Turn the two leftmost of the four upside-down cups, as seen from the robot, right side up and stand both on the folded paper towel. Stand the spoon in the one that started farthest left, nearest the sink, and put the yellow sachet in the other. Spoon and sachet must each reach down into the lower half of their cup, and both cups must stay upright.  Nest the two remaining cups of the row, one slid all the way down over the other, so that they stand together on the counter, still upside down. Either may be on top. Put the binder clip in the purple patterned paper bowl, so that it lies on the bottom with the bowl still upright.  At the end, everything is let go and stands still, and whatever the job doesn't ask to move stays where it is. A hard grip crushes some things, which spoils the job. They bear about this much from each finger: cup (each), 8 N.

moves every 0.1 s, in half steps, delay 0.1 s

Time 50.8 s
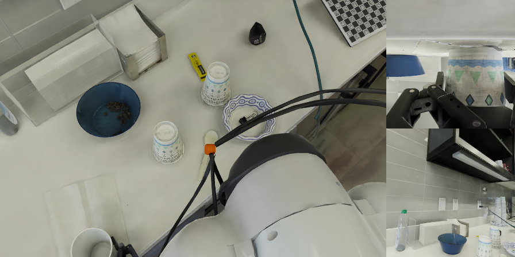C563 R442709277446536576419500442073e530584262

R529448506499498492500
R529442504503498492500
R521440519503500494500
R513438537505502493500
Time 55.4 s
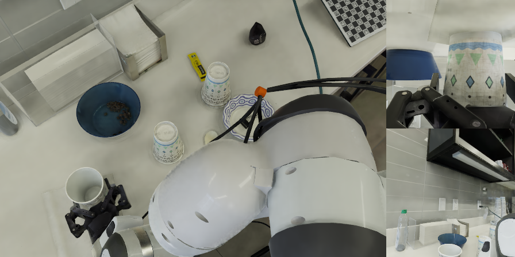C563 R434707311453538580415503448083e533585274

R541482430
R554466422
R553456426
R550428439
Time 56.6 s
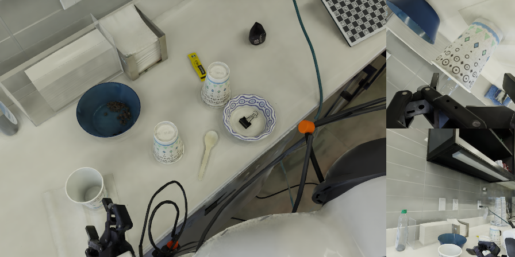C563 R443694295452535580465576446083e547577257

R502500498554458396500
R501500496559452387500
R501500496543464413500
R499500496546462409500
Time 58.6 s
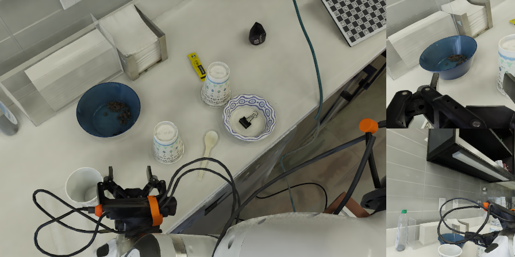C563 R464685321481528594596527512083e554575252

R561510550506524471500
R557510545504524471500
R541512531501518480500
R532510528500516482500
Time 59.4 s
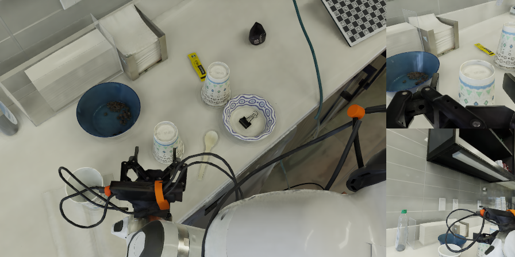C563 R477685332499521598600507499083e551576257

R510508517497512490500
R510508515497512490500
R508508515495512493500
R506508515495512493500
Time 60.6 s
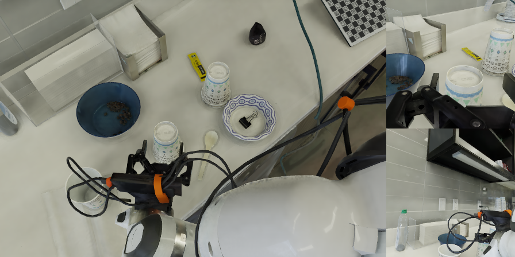C563 R481685335508521597600500492083e549576260

R498504500
hold
hold
hold
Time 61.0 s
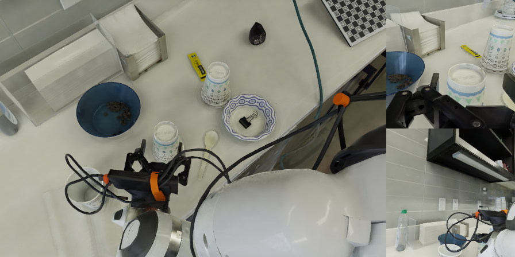C563 R480686336509522597600500491083e548576261

R499498496
R499498496
R499498496
hold
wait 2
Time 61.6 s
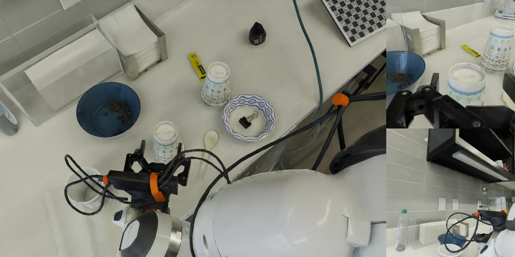C563 R480686335509522597600500491083e548576261

hold
R504498499
R503508508502500500490
R504518516502500500490
R503526524502500500492
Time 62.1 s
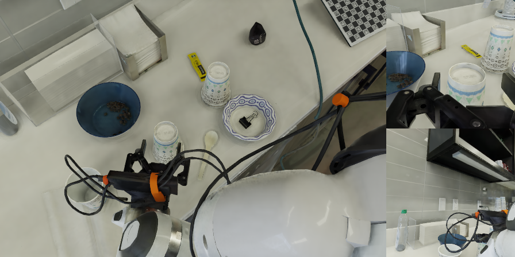C563 R481686336509522597600499491073e548577262

R500532532
R495530541
R492526545501496504500
R491522550501496506500
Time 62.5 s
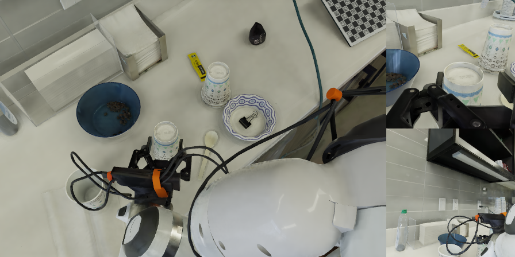C563 R482689339510522597599497490073e546577264

R489520552501498506500
R489520550499498508500
R488522548499498508500
R487528538497496508500
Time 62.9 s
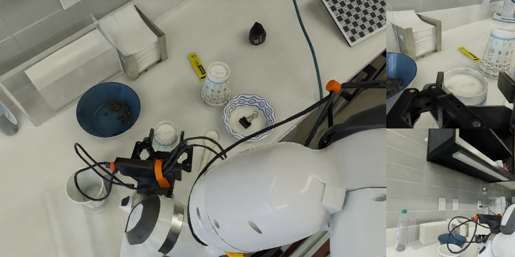C563 R483690346511520597599497490073e545578268

R486536530497496506500
R485556520497496506500
R484568514497496506500
R485562512499496506500
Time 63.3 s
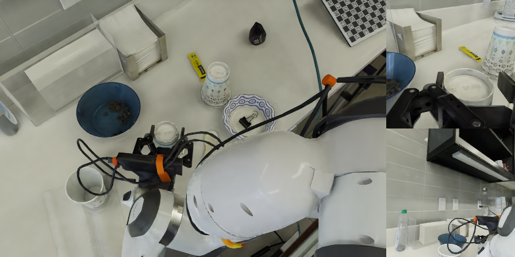C563 R483694348510521597600497491073e543580272

R485560512499498506500
R485552512499498506500
R485546512501498508500
R485538510501498508500
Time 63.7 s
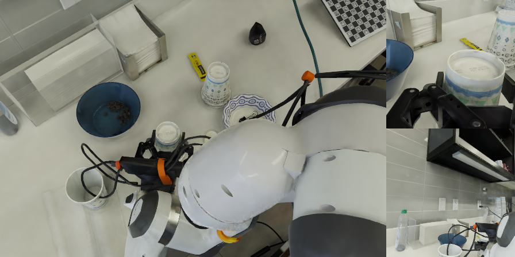C563 R483701348510522597599497490073e539583277

R485536508501498508500
R485532508501496508500
R483530508501496508500
R485526508501496506500
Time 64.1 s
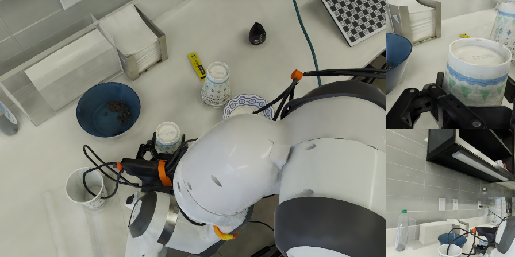C563 R483704348510522597599497490073e537585280

R485524506503496506500
R485524506503496506500
R484522504503496508500
R484518504501496508500
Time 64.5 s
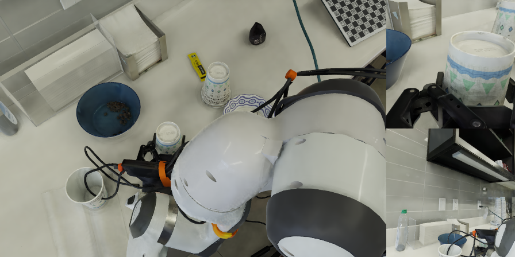C563 R483706348510522597599497490073e535586282

R484514504501496508500
R485512506501496508500
R485512506501496508500
R485512506501496508500
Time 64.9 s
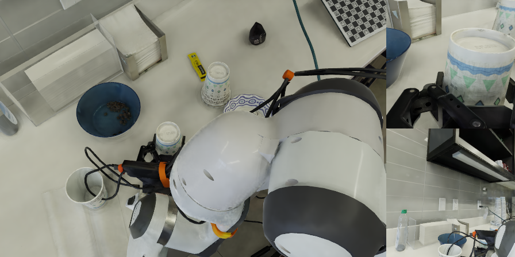C563 R483706349510521597600498491073e535587282

R486512504501498506500
R490512501
R492512499
R494512499
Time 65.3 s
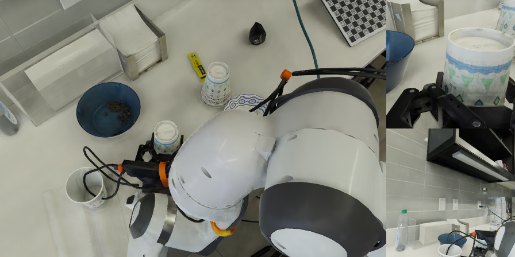C563 R482707349509520598600500491073e534587283

R496510499
R495510497
R495510497
R495510497
R495510497
R495510497
R495510497
R495510497
R495508497
R495508497
R495508497
R495484497
R495460497
R485434478
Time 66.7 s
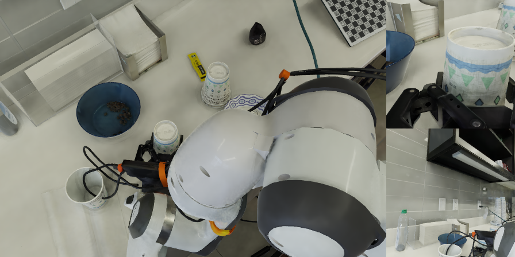C563 R481706349508521597600501491073e535586282

R478408459
R483408450
R492418453
R501438462499500494500
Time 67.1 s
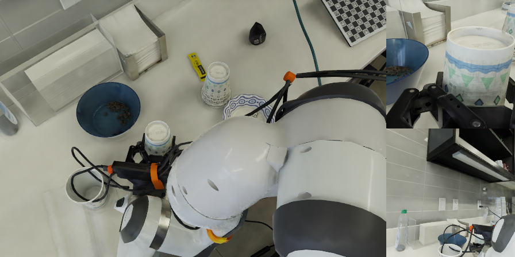C563 R475698344507521598600503492073e537584277

R510454470499502492500
R515464476497502492500
R517468477497502492500
R515466478499502492500
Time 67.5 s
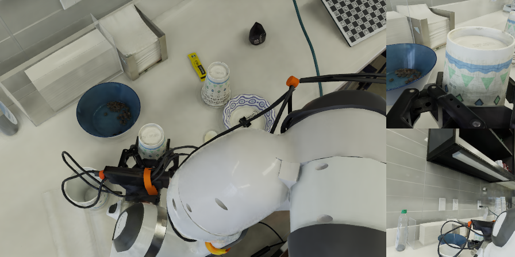C563 R473696341506522597600503493073e538582274

R515464478499502492500
R516466482499502492500
R518468485499504494500
R519470489499504494500
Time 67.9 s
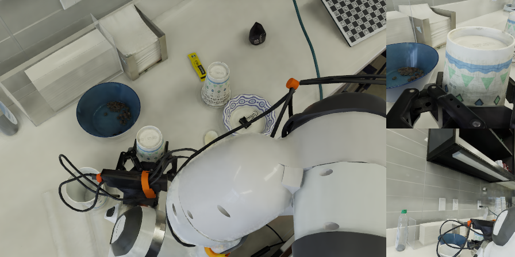C563 R473695339506522597600503493073e538582273

R519472491501504494500
R519472493501502492500
R519474493501502492500
R517474494501502494500
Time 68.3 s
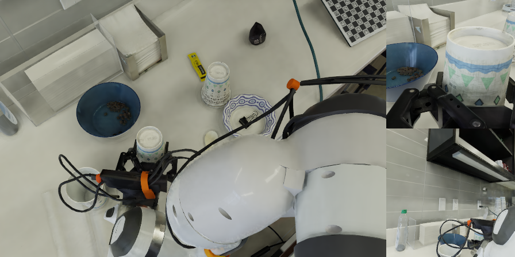C563 R473694339508522597600501492073e539581272

R516478496
R512484498
R508494499
hold
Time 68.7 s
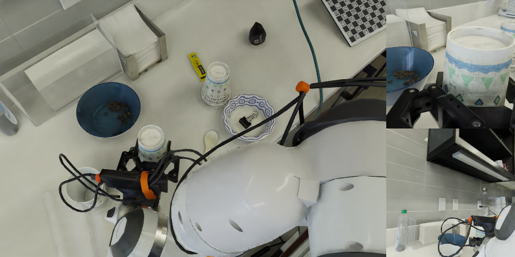C563 R475691338508521597600500492073e541580270

R500506502
R498506502
R496506503
R496506503
R496504503
R496504503
R496504503
R496504503
R496504503
R496504503502510546500
R496504503506520590500
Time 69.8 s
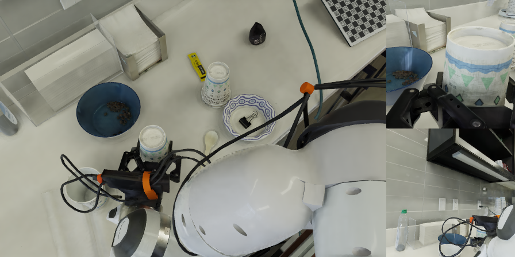C563 R476691338508522597600503491073e542580269

R496502503509528628500
R496502501511530638500
R496500501511522608500
R496498501511524612500
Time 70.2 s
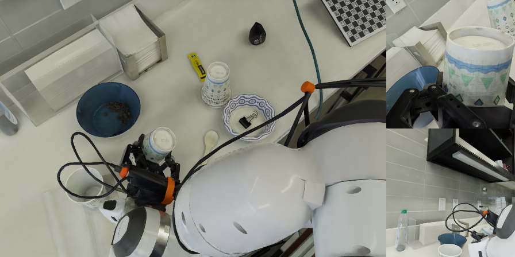C563 R476692338509523597578559479073e542580269

R496498501513526623500
R496498501514528635500
R496496501512520603500
R496496501513522609500
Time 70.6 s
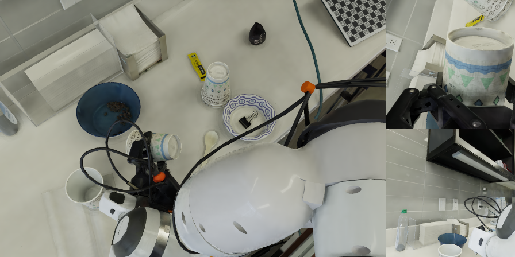C563 R476692338510523597528593475073e542580269

R496496501514524621500
R496496501516528635500
R496494501514520603500
R496494503515520609500
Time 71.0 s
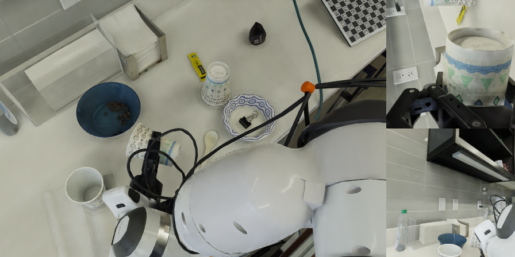C563 R475692338510524596463591481073e542580269

R496494503516524621500
R485492476516512603500
R473490447514500577500
R477488447514492545500
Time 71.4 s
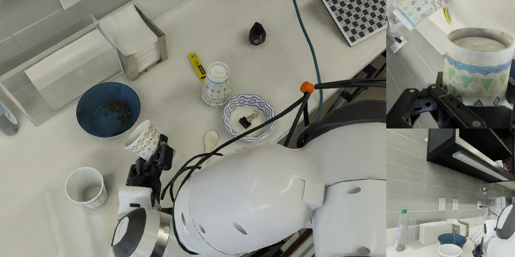C563 R473692335506525597424564488073e541580268

R478484430514486532500
R481482422516482528500
R482480412516478530500
R479476404516476530500
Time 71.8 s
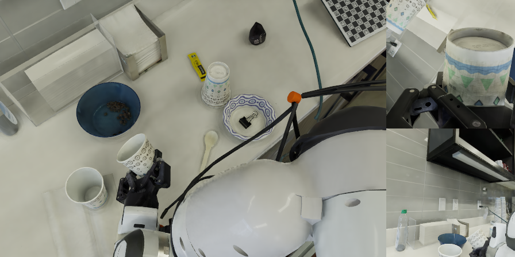C563 R469693325497524597417554485073e541580266

R477472404516474532500
R477470406516474532500
R469468409516472532500
R464468412516470532500
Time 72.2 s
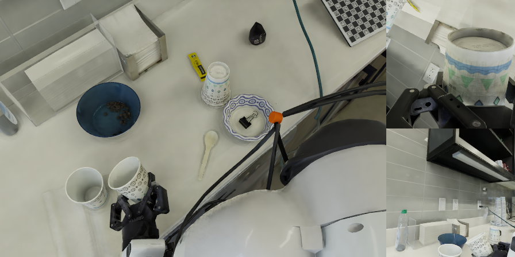C563 R464692311484520597412542477073e540579263

R460472415514470532500
R451478420512470531500
R443484421510470531500
R440488427508470529500
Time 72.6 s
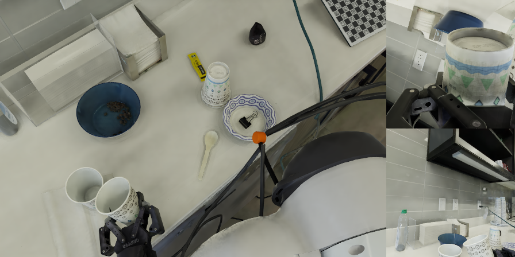C563 R457689298468513594411530466073e538580260

R430494433506468529500
R421498436504468530500
R419500442504470530500
R416508449502470528500
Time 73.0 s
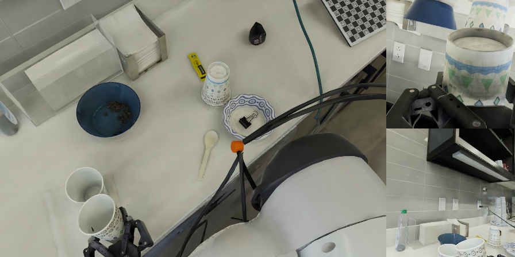C563 R446689288451507587415517451073e532583262

R411516454502468528500e431542524
R424518464501472524500
R440530472501476520500
R455538478500478518500
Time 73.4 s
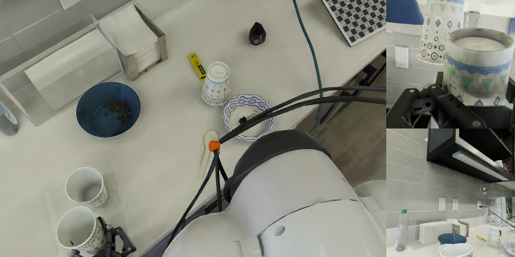C563 R436692285440503580420509440073e526587266

R469542482502484516500
R482544486504490512500e436558537
R488542485503494510500e440558536
R490540487503496508500
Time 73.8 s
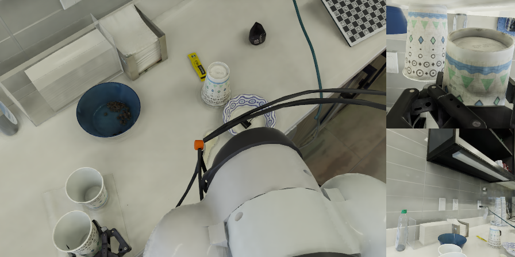C563 R434698283436501577423506436073e520593269

R496534488503498506500
R500524488503498506500
R501514490503496506500e474536534
R502508488503496508500e479534535
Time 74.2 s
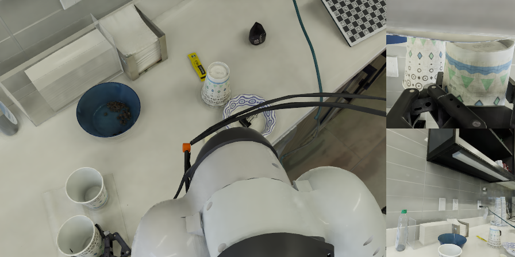C563 R434703283436500577423506436073e514598273

R506512487501496506500
R512516486
R516520484
R514520484e481538541
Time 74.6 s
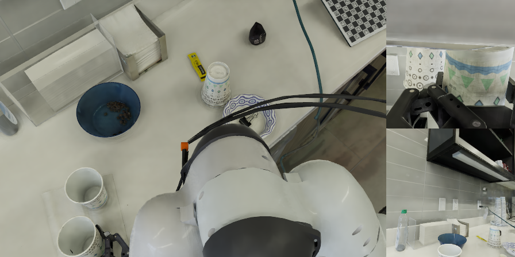C563 R434703282436499577423505436073e513601277

R512518486e483536539
R511518488
R509516493
R505504491504496499500
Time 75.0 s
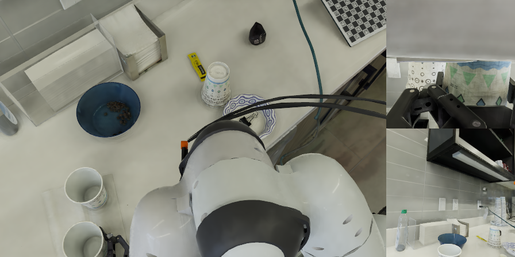C563 R435706282436501577423503436073e512603279

R502494488506496501500
R502490488506496501500
R503492492
R502496498
